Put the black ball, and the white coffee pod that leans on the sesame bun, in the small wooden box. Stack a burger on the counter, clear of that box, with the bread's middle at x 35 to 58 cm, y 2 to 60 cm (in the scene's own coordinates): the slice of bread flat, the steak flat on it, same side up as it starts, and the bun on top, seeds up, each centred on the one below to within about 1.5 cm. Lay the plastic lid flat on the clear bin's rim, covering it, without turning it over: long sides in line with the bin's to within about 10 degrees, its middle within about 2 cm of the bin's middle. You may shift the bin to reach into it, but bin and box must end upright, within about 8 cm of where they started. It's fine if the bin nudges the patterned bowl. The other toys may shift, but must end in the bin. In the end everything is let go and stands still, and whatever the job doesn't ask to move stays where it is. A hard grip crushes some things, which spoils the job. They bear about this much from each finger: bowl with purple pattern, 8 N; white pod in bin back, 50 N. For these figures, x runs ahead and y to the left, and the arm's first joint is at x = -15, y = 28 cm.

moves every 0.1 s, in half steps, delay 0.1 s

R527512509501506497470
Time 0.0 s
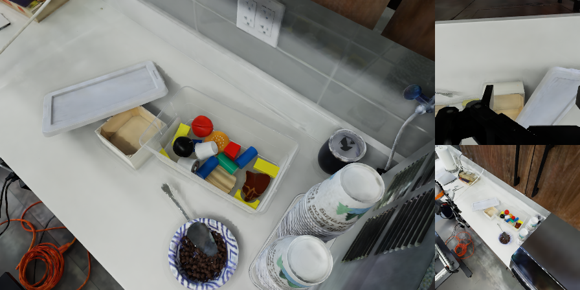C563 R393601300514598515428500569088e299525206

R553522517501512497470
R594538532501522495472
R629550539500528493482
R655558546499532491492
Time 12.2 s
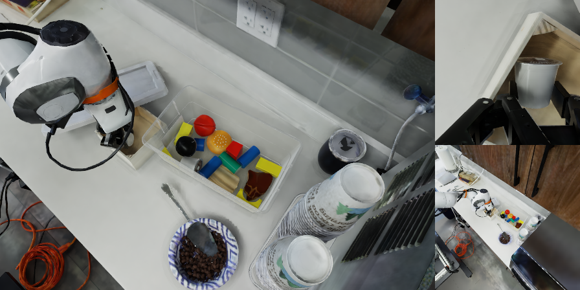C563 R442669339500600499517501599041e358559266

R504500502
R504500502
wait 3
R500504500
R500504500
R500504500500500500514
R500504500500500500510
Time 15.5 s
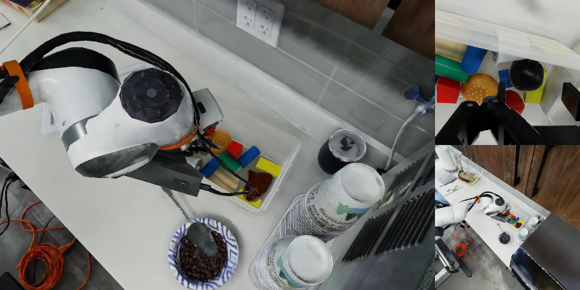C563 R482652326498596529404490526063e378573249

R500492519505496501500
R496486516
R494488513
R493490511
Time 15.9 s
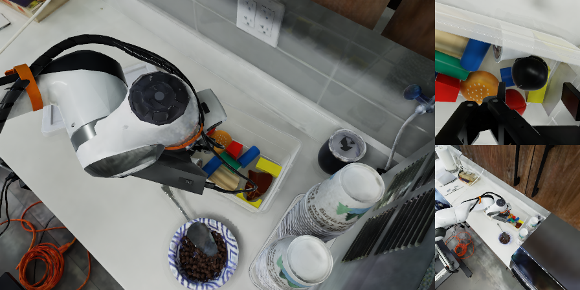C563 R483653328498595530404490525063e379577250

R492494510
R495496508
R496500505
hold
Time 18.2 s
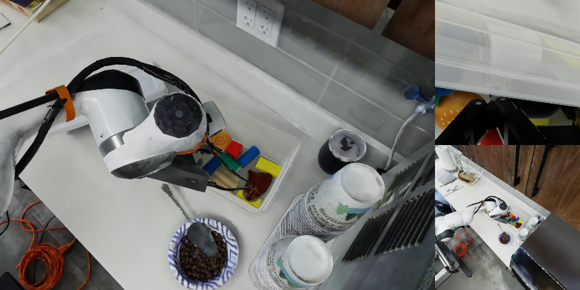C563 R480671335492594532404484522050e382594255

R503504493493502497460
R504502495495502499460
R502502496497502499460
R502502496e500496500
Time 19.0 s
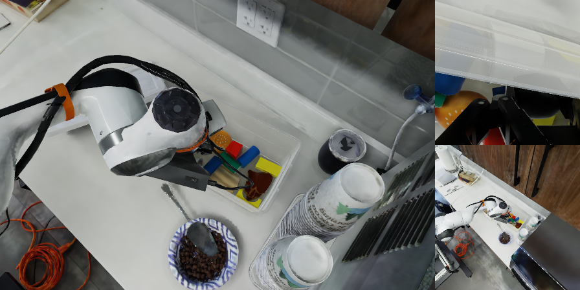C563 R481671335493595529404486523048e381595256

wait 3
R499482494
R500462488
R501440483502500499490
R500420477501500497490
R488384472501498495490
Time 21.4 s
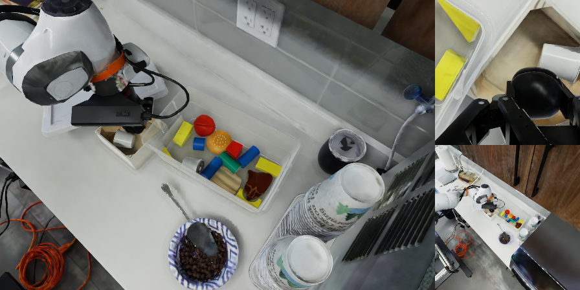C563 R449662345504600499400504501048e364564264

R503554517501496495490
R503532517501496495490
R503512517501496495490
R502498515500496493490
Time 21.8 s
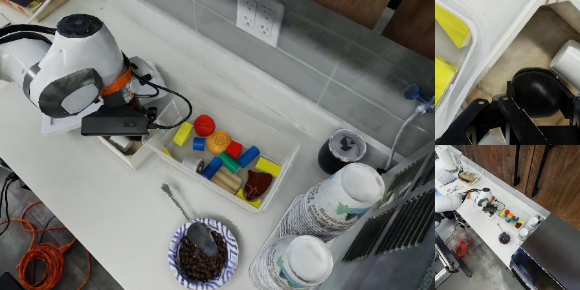C563 R449671345504600499400504501048e366568265

R502492515500496493490
R502494515501498495490
R502494515501498495490
R501494513501498495490
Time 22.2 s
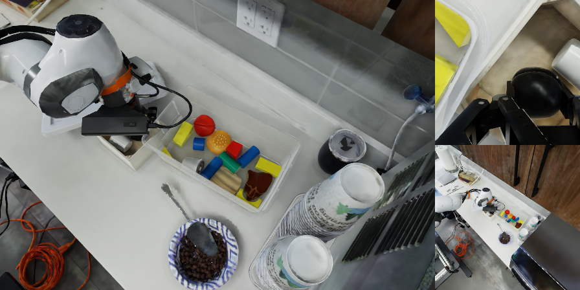C563 R449671345505600499400505501048e366568265

R500496512
R499496505
hold
hold
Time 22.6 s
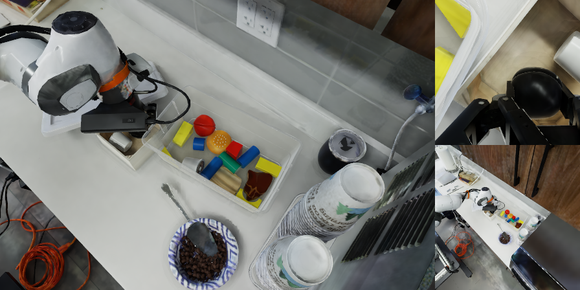C563 R450670347507600499400507500048e365568266

hold
R497498499501500502514
R497498499501500502508
R496498500501500502508
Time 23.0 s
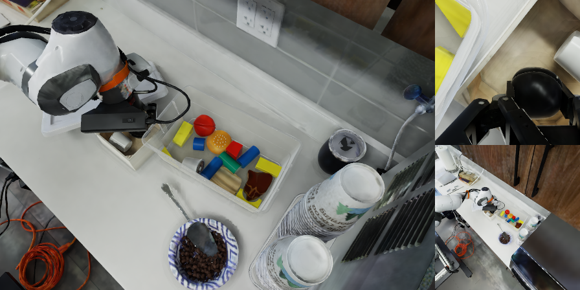C563 R450670347507600499400507500050e365568266

R496498500
R492468498
R486440497
R479406496
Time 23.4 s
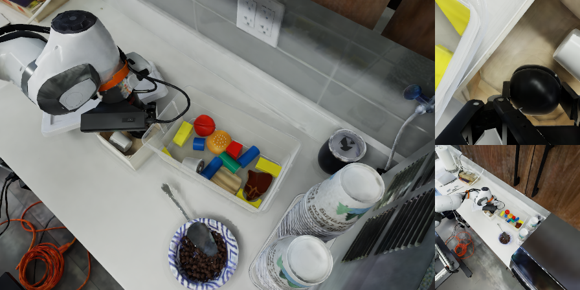C563 R450669348507600500400507500055e365567266

R471386492
R467370480498492504500
R466366474496482505500
R488384453495466503488
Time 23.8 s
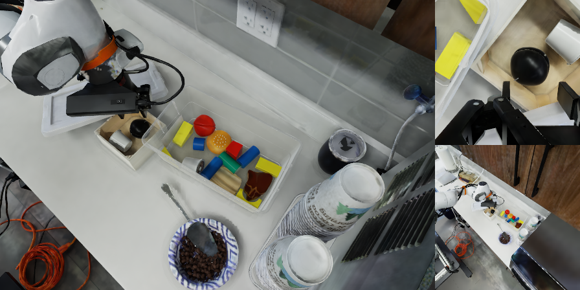C563 R449653349509600501400509499055e362561263

R509404434492454502488
R550444406491444501490
R580474386490436499500
R603498374489430497500
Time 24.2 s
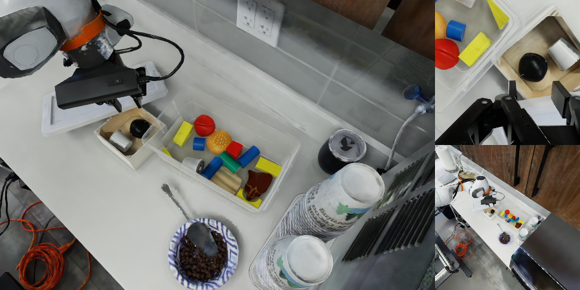C563 R454637342511599502403511478043e361555258

R612508373491428496500
R618508382492426495500
R624510392494424494500
R626512400496426493500
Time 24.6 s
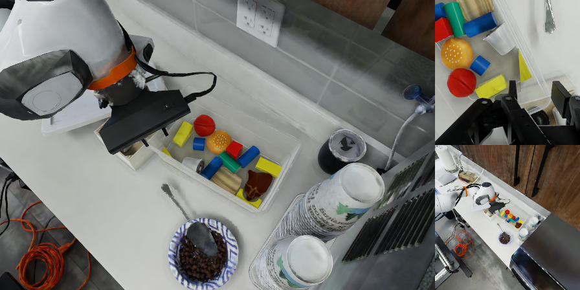C563 R471637321514599500416512447043e366555250

R629514408496426493500
R617534426497438495500
R605552445498450497500
R580572474502466499500
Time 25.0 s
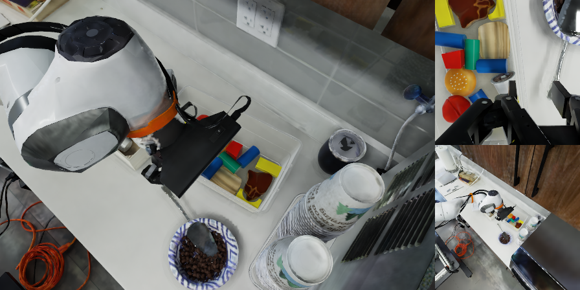C563 R488638304517599502438512423043e373561245

R561584496502478499500
R545578508503486501500
R536570513502490499500
R526544512502492499500
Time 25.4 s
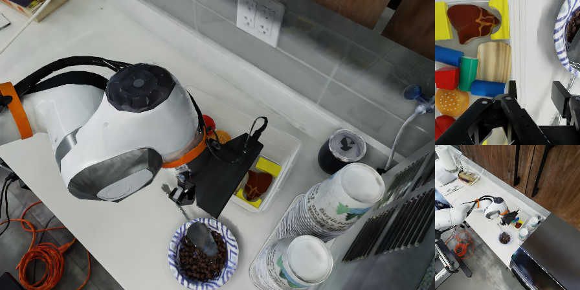C563 R496648300517599503445512417043e379570244

R519524512502494499500
R513510513502494499460
R508504514502494499460
R505504511500494500460
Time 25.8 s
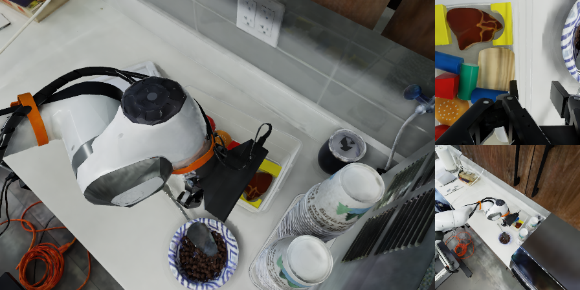C563 R499652300517598504445512417036e381574245

R502508511500494500469
R501510509501494502479
R499510505499496503488
R498508501499498503491
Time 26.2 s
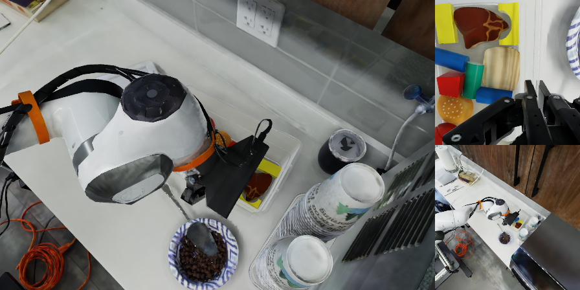C563 R500652301518598504447513416009e381575245

R496508500499500503491
R496508500499500503491
R495508499
R495508499
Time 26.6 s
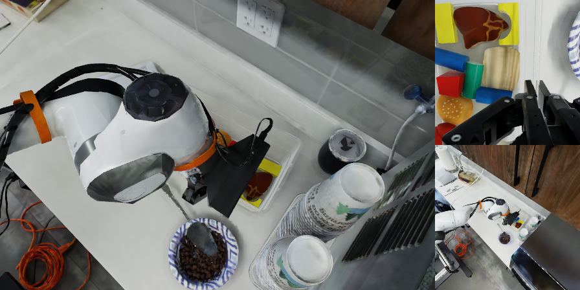C563 R500652301518598504448513416008e381576245

R495508499
R495508499
R495508499
R495508499
R495508499
R495508499
R495508499
R495508499
R495508499
R495508499
R487508498
R481508495501504502491
R471508492501506502491
R465508489501508502491
R456508485501512502491
R446508481499514503491
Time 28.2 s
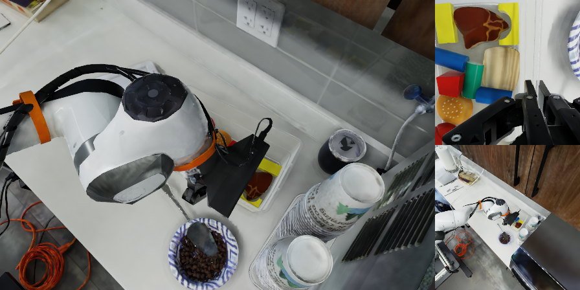C563 R500652301518598504448513416008e381575245

R438506479499516503491
R433506475499516503491
R428506471499518503491
R425506466498518504491
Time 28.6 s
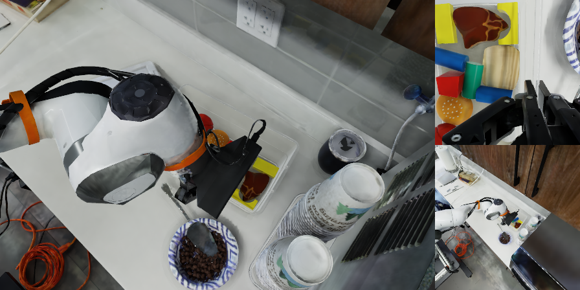C563 R496652301519598504444514418008e379570244

R423506462498518504491
R419504460498518504491
R417504459499518503491
R414504459499520503491
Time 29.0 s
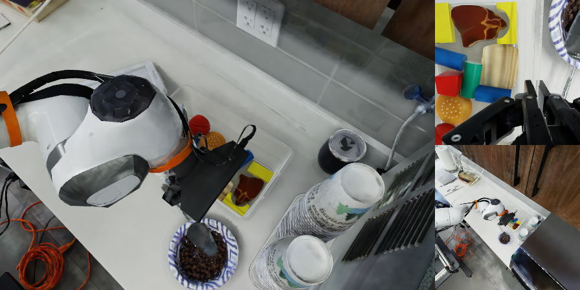C563 R491652300519598503440514421008e375563242

R413504457499520503491
R410502456499520503491
R413502457499520503491
R414502459499518503491
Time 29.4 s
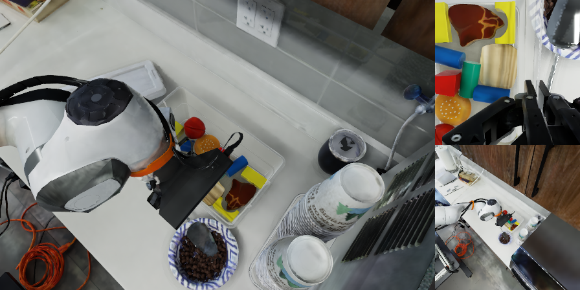C563 R485652298519598501435514425008e371556241

R428502462499516503491
R442502467498512501491
R455502472500510500491
R461502475500508500491
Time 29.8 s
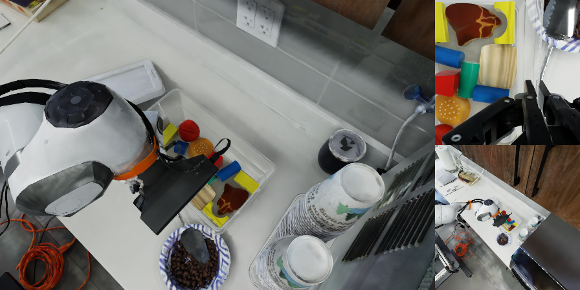C563 R479652296518598500432513428008e368552240

R465502477500508500491
R467500476500508500491
R469502479501506502491
R472502482
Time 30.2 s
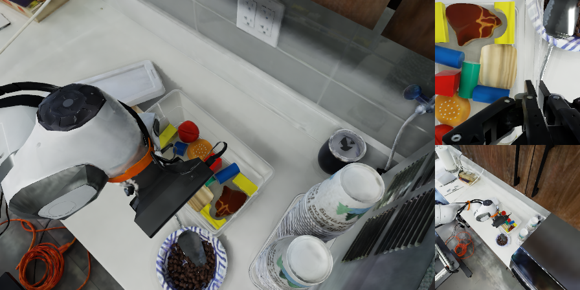C563 R478652294519598500430513430008e366550239

R478502487
R485502495
R493502500
R498502504
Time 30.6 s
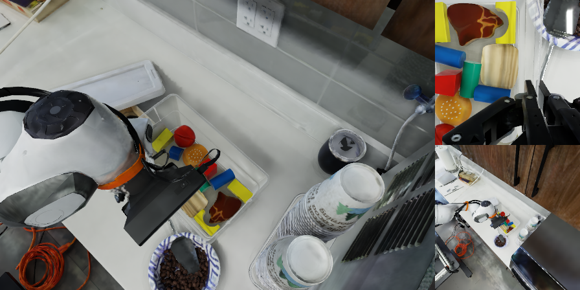C563 R475652292518598500429513431008e364548238

R501502506
R504502507
R504502507
R503502505
R503502505
R503502505
R503502505
R503502505
R503502505
R503502505
R503502505
R503502505
R505502504
R504502502
R504502502
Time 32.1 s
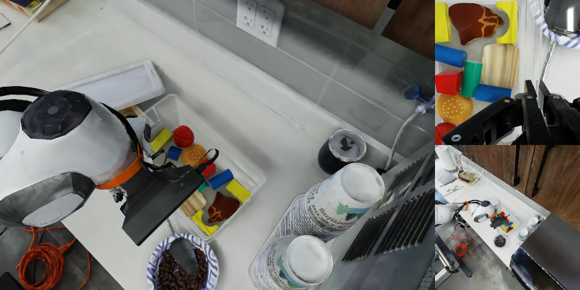C563 R474652292518598500429513431009e364547238

R503502501
hold
hold
R500502496
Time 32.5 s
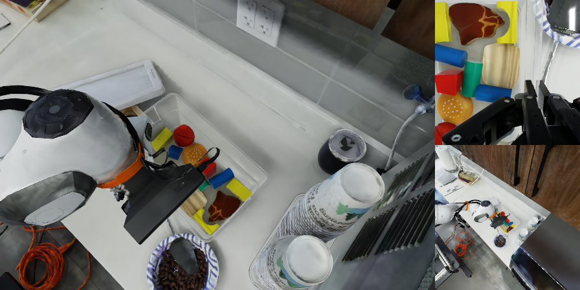C563 R475652293518598501429514431008e364548238

R500502496
R500502496
R500504496498500501523
R500504496498500501523
R495484496498500501523
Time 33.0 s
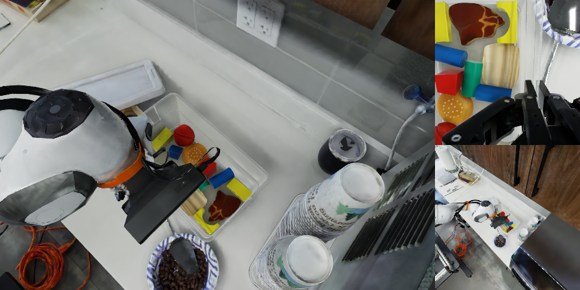C563 R475652293518598501429514430013e364548238

R491462496497500499514
R488450496498510501505
R482446494499518503500
R485444498502544508500
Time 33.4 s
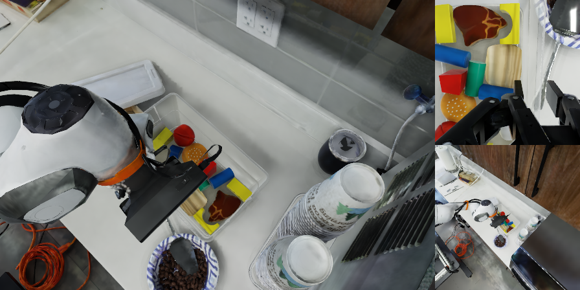C563 R476649293518598501429514431032e364548238

R489446502506566510500
R508458514508582514500
R528472523508592514500
R544488530508594514500
